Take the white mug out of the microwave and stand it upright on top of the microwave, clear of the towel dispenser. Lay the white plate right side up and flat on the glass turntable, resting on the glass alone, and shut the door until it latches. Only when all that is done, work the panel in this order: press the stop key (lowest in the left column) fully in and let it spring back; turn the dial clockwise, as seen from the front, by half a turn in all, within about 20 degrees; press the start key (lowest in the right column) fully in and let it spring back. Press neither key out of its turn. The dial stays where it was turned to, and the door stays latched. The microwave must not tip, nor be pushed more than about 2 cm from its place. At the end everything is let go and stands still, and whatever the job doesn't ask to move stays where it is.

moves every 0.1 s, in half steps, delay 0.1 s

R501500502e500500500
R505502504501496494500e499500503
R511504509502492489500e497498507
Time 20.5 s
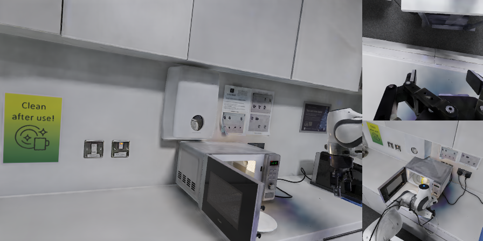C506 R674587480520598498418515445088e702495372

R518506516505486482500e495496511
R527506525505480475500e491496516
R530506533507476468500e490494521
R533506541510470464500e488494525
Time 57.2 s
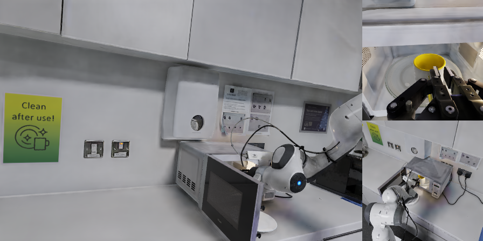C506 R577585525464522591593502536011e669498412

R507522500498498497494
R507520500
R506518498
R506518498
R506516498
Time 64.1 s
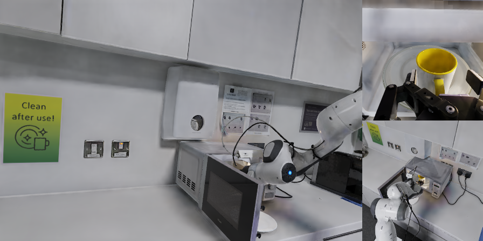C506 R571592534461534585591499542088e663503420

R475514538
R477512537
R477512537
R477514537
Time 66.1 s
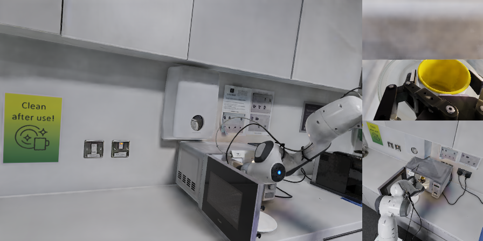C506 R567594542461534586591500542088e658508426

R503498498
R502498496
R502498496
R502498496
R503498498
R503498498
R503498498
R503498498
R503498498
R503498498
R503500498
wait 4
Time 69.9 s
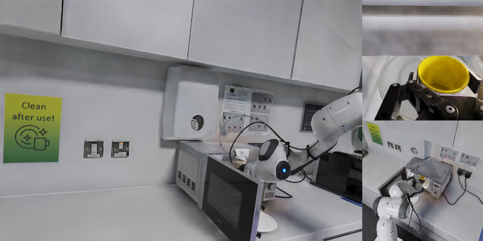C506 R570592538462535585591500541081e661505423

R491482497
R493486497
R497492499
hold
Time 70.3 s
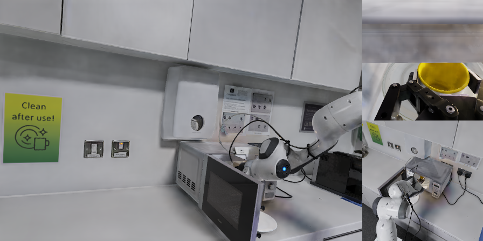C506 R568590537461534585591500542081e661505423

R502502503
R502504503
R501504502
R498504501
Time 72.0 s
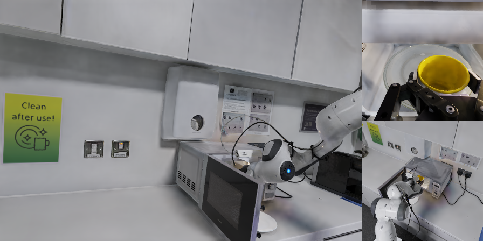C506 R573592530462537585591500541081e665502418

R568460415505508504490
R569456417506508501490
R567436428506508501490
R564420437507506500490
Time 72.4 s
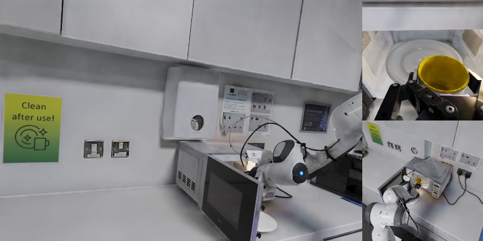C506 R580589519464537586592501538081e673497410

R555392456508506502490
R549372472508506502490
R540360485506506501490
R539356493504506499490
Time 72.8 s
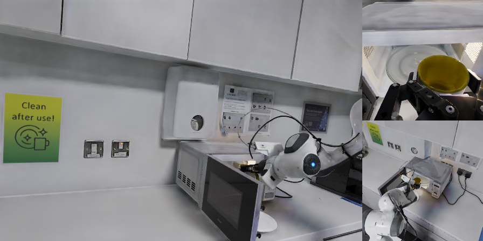C506 R586574515467535588594501535081e683493402

R536358500
R536360502504504499490
R531362506
R527362508503504501490
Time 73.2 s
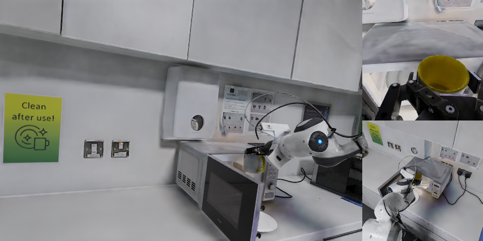C506 R590555515470535589595501532081e692492395

R517368525
R508376540
R493408565503500498490
R482438584
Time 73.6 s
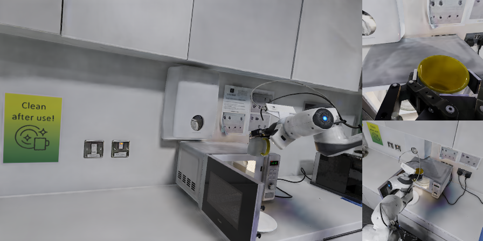C506 R593537518471535589595501530081e695492392

R477466576
R466488586
R458496594
R460496580
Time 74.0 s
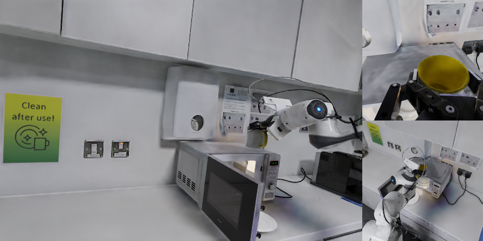C506 R592534527472535589596500530081e692492396

R459496589
R456496595
R464492578
R463492581
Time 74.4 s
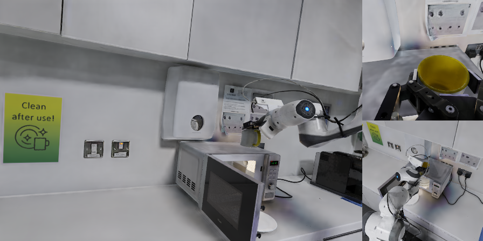C506 R588535537472536589596500529081e685493404

R463494581
R464496578
R466502574
R469512562
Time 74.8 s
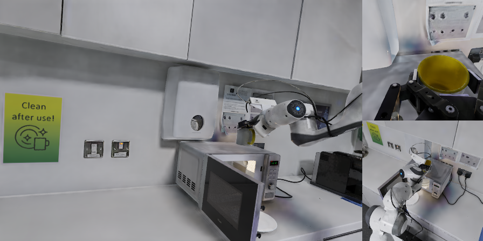C506 R585536546473535589596500529081e679495410

R473518550
R479512536
R484512526
R486510519
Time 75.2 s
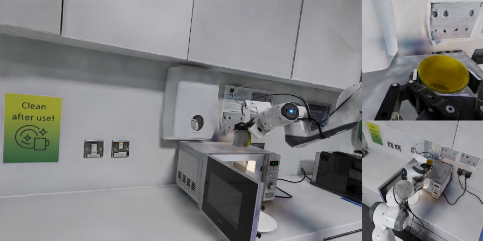C506 R582540552473536589595499530081e674498415

R491510516
R493506514
R493506514
R492508513
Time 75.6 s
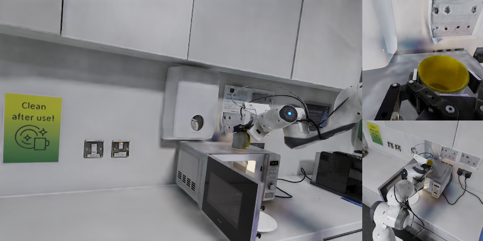C506 R582542552473536589595499530081e673498416

R492510513
R492512513
R493506512
R493500512
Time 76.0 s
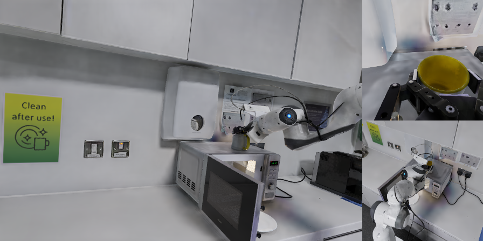C506 R582544553473536589595499530081e673498417

R492500510
R492500510
R492500510
R492500510
R494500509
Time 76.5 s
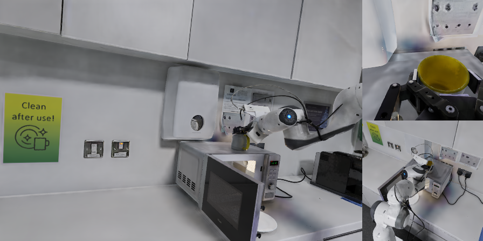C506 R582544553472535589595499530081e673499417

R496500508
R496500505
hold
hold
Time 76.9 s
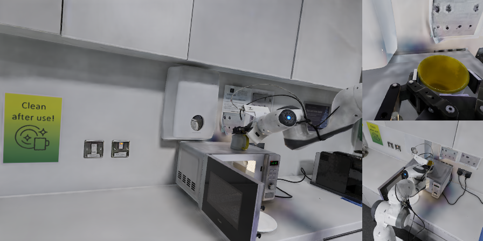C506 R581544554472534589595500530081e672499418

hold
hold
hold
hold
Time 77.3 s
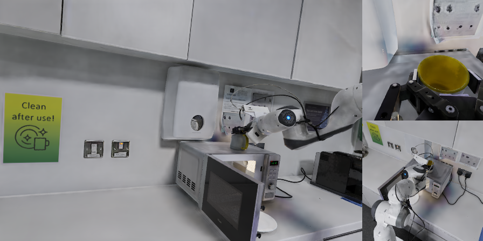C506 R581544554471534589595500531081e672499418

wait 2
R502500499500502500514
R502500499500502500507
R502500499500502500507
hold
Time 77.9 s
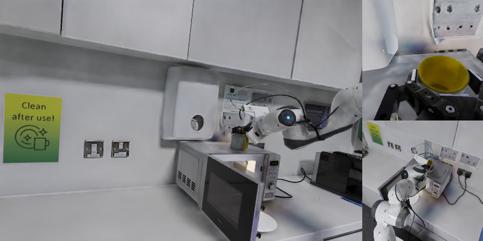C506 R581543554471534590595500531088e672499418

R504506499
R506508498
R506508498
R503508498
R503508498
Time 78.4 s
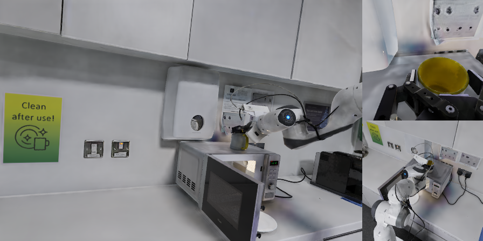C506 R581543554472534590595500530088e672499418

R502506496
R502506496
R506496481
R511488463
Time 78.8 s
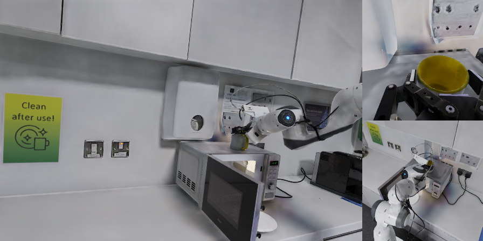C506 R581544554472534590595500530088e673499417

R517478447
R522472437
R531472421
R535476409
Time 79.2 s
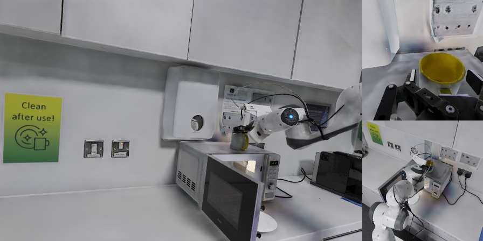C506 R582541548472534590595500530088e676497413

R540486398502498496500
R541492393503496493500
R541498397502496492500
R542512401506492484460
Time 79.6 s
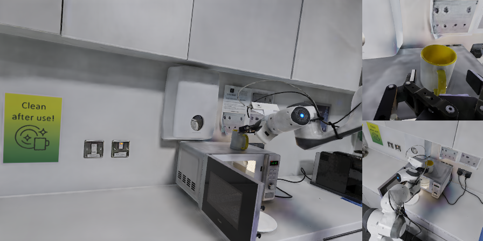C506 R586540534471534589595498531088e684494404

R539526404508486476460
R534530419508484473460
R532538423509482467460
R529542425513478462463
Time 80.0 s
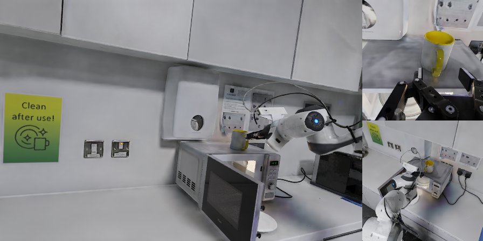C506 R590545522469535588592487538058e691492396

R522530444511484470472
R523532441510482469482
R522534437512478465491
R517526450510482472500
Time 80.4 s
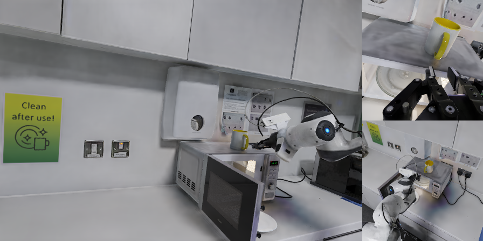C506 R592552513466536587584470545030e695492391

R518530442510480469500
R519534436512478465500
R516526448510482472500
R517530443511480470500
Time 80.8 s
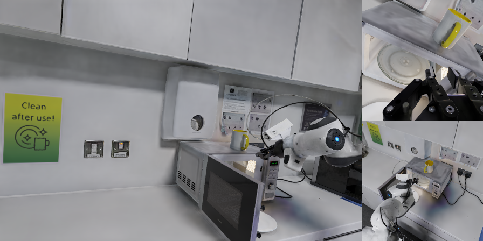C506 R594559505464538585574456551030e698493388

R519534439514478467500
R515526451511482473500
R517532447511480470500
R518534442512478465500
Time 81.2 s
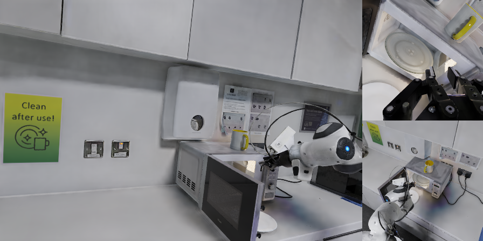C506 R596566497461539584563445555030e701493384

R516526453510482472500
R517532450511480470500
R519538446514478467500
R517532457513482472500
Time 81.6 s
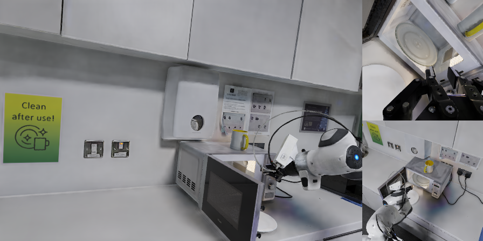C506 R598573489459541581548433558030e703494381

R516538453511482470500
R518542452512480468500
R516534460511482470500
R517540457511480470500
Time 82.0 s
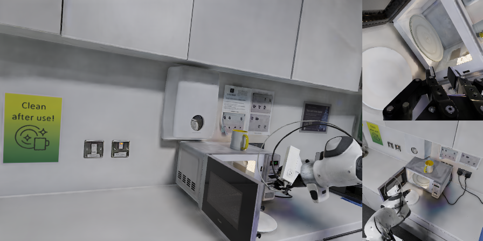C506 R599581481458544579532425558030e704494379

R517548457512480468500
R514542464513482472500
R513548462511482470500
R510554462513480469500
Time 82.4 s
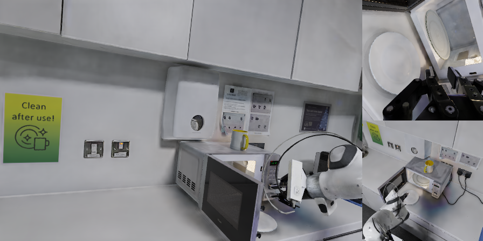C506 R601590474458547578516419557030e704494378

R508552466511480470500
R508560466511480470500
R505564468510480469500
R500566468509482470500e465494512
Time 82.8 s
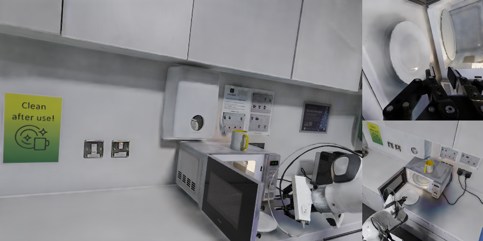C506 R603598469458548577501415553030e703494377

R497560471506482474500e462494516
R494550477506484477500
R495540486505488479500
R497532492505490482500
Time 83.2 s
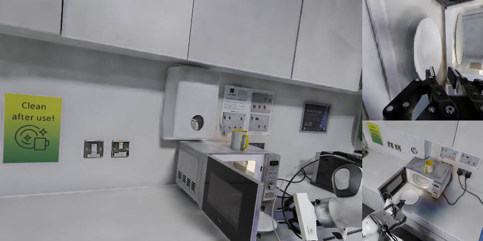C506 R604608463458550575486414549030e698494379

R497526495503492486500
R497518499502494489500
R496514501502494489500
R494514499503494491500
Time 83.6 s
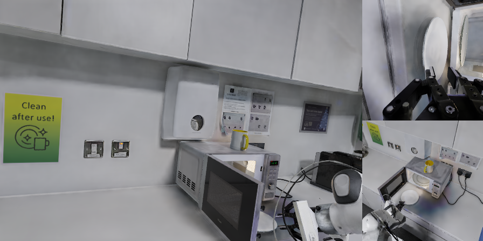C506 R605611462458551575481414548030e696493380

R495514496502492489500
R495518496502492489500
R495514496500494490500
R493510500502494492500
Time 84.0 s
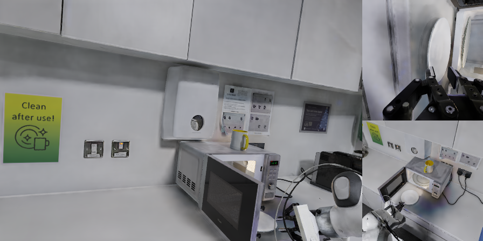C506 R605614461458552575478414547030e695493381

R491506501501496494500
R492502503501496494500
R492500503
R492500503
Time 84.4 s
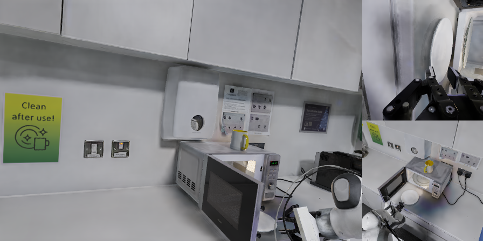C506 R605614460459552575477415546030e694493381

R492500503
R492500503
R492498503
R492498503
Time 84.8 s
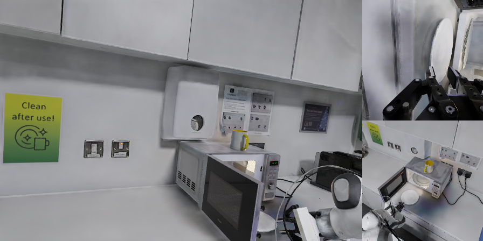C506 R605614460459552575475415545030e694493381

R494500502
hold
hold
hold
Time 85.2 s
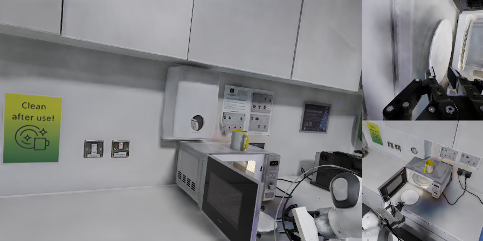C506 R604614461458552575474415545030e694493382

hold
hold
hold
hold
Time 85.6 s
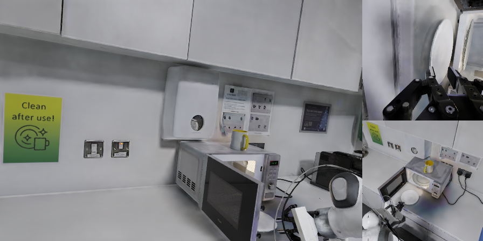C506 R604615461459553574474415546030e693493382

R496512505502500503500
R492526510506500505500
R489536512507502507500
R486544512507502507500
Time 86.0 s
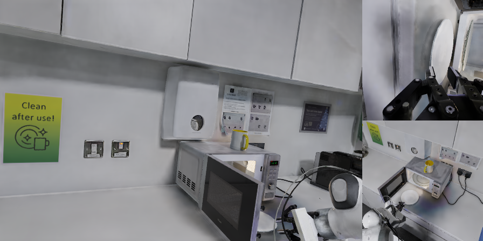C506 R604616462458551575474414544030e691493384

R482542505504500507500
R478536503504500507500
R474522508503500508500
R471512515502500506500
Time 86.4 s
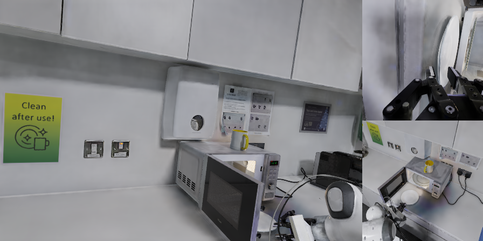C506 R604621464459550576474413543030e686493390

R471504517502500506500
R477504520502500506500
R483504521502502506500
R487502521502502506500
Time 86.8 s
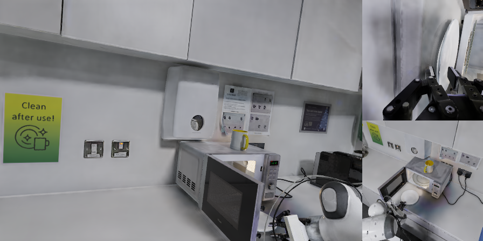C506 R600622467458549576474413542030e682493393

R488502518501502504500
R488502518
R488502515
R492502510
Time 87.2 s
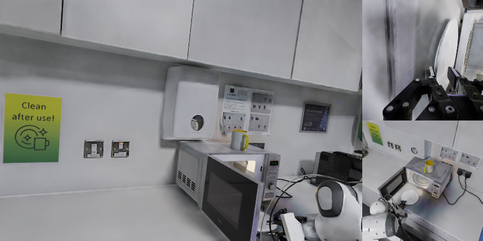C506 R599622470458549576475413542030e681493395

R493502504
R496502501
hold
hold
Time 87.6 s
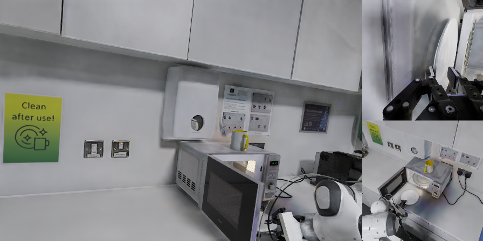C506 R598622470458549576475413542030e680493396

hold
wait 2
R499502498501500504470
R499502498499500503470
R499502498501500502472
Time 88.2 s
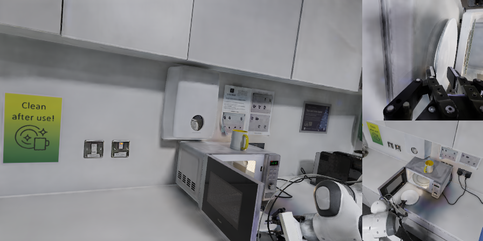C506 R598623470457549576476413543019e680493396

R500496500503500501481
R498492501503500501491
R501496497500500500492
R501496497500500500492
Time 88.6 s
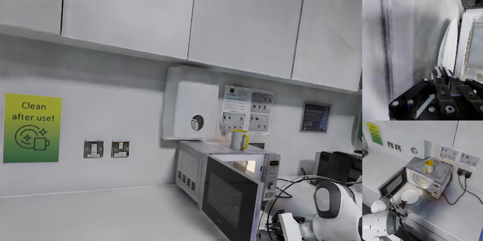C506 R598623471457548577477412542008e679493397

R501496497500500500492
R501496497
R501498497
R502498496
R502498496
R504482495504500502492
R505466494508500504492
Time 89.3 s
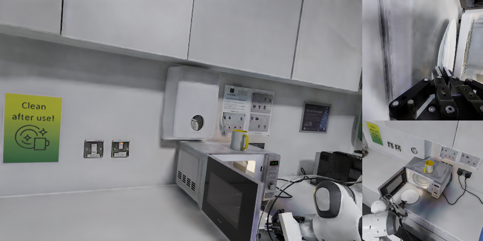C506 R598622471457547577477412541008e680493396

R507452493512500507493
R509442492516502509493
R511438495518502509493
R511430498520504511493
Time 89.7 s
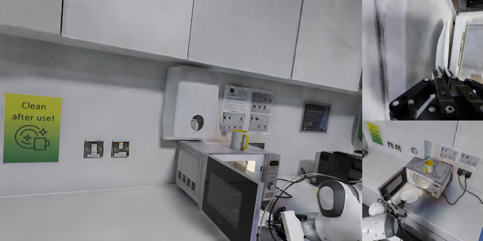C506 R598617469455544578478410538007e683493392

R508440502516504509494
R506452501513504508494
R505464504509504506494
R503472505508504504494
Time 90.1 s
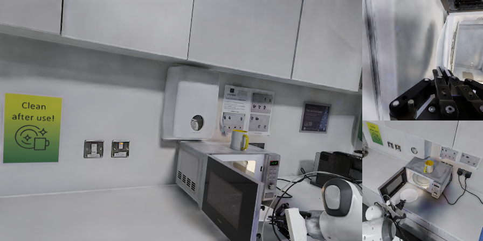C506 R598613469454539580480408534007e686493389

R502476506508504504494
R501478504507502503494
R499482503507502503494
R501486502
